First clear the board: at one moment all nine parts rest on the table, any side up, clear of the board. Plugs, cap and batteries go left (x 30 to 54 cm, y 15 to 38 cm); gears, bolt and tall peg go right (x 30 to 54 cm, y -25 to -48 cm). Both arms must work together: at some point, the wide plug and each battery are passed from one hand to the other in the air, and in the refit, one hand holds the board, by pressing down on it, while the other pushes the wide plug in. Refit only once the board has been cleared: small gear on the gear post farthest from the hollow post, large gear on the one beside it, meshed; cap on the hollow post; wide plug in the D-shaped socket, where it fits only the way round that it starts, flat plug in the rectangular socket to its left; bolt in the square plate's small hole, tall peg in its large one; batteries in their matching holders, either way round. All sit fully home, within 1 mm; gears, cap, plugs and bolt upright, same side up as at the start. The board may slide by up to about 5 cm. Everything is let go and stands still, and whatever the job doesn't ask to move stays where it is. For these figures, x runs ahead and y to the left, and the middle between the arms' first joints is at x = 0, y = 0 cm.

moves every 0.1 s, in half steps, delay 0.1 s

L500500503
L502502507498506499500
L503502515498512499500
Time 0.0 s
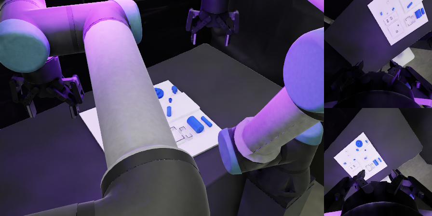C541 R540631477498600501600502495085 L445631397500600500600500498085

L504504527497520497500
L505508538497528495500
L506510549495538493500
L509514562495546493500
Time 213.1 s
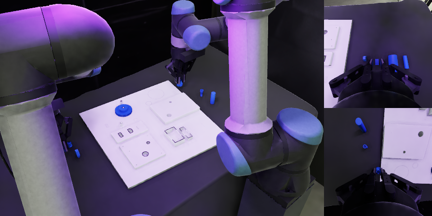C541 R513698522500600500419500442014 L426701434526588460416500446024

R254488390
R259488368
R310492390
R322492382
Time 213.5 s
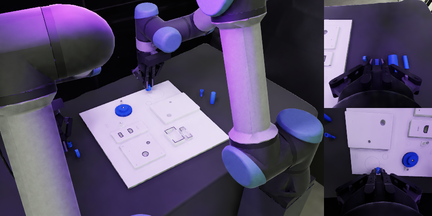C541 R484696510500600500419500442014 L426701434526588460416500446024

R362496400
R405500427
R441502452
R469504472
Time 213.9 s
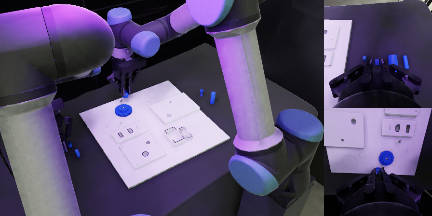C541 R469695499500600500419500442014 L426701434526588460416500446024

R486506486
R495506493
R501504498
R504504501
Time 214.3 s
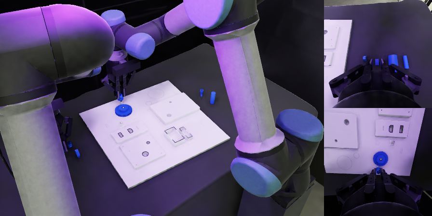C541 R466695497500600500419500441014 L426701434526588460416500446024

R505502504
R505500504
R505500504
R505500504
R503500503
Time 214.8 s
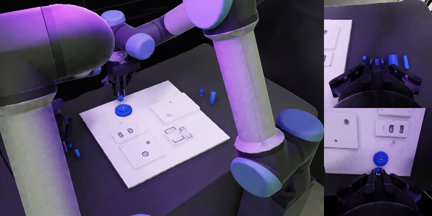C541 R466695497500600500419500441014 L426701434526588460416500446024

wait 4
R498500499
R498502499500498500490
R500504497
R500506497500496500490
R500508497
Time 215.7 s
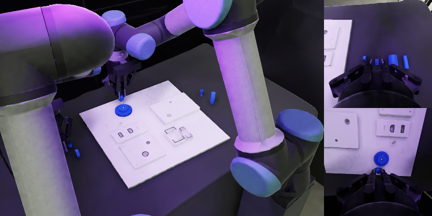C541 R467696497500600500419500441014 L426701434526588460416500446024

R500510497
R500510497
R500510497
R500510497
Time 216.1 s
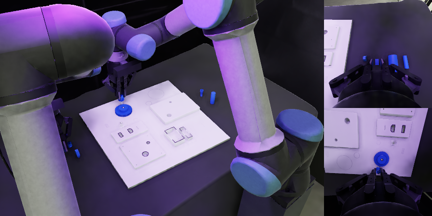C541 R467696497500600500420500440014 L426701434526588460416500446024

R500510497
R500510497
R500508497
R498508499
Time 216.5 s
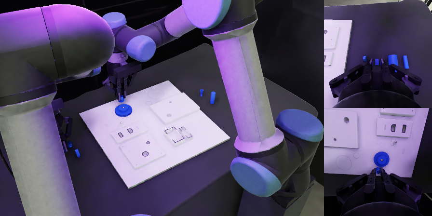C541 R467697497500600500420500440014 L426701434526588460416500446024

R498506499
R498504499
hold
hold
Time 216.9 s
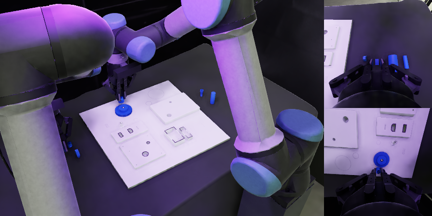C541 R467698497500600500420500440014 L426701434526588460416500446024

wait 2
R500502500
R502504501
R502504501
R502506501
R502508501
R502506501
R502506501
R502506501
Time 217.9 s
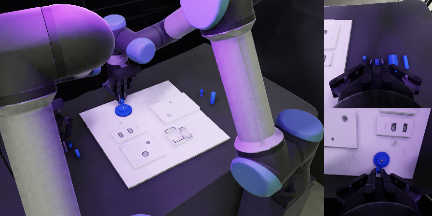C541 R467699497500600500420500440014 L426701434526588460416500446024

R502506501
R502506501
R502506501
R502506501
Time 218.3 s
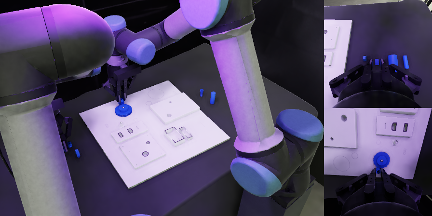C541 R467700497500600500420500440014 L426701434526588460416500446024

R502504501
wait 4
R502502501
R499504502
R499504502
R499506502
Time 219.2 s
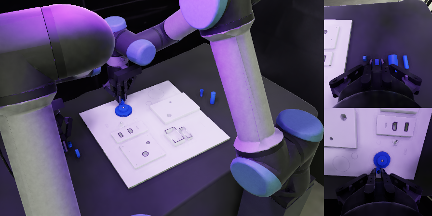C541 R467701497500600500420500440014 L426701434526588460416500446024

R499506502
R500504500
R500506500
R500506500
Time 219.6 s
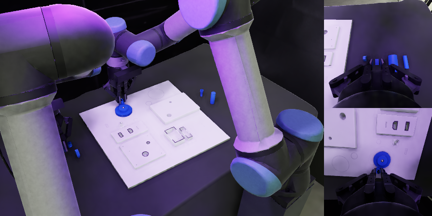C541 R467701497500600500420500440014 L426701434526588460416500446024

R500504500
hold
hold
hold
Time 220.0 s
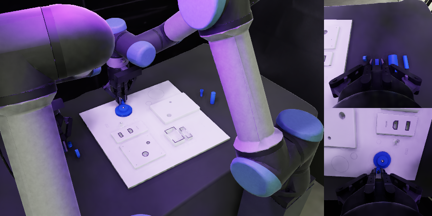C541 R467702497500600500420500440014 L426701434526588460416500446024

hold
R500500500500500500514
R500500500500500500510
R500500500500500500510
R500500500500500500510
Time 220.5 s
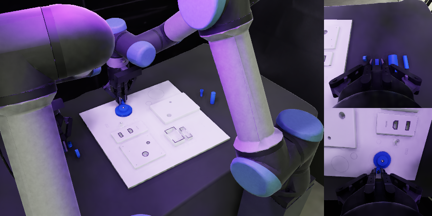C541 R467702497500600500420500440019 L426701434526588460416500446024

R500500500500500500506
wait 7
R500490500
R500480500
R500470500500500500476
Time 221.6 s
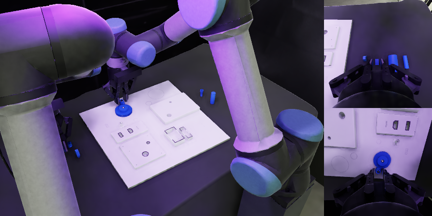C541 R467702497500600500420500440024 L426701434526588460416500446024

R499462502500500500476
R499466502500500500476
R496472502
R496480502502500501487
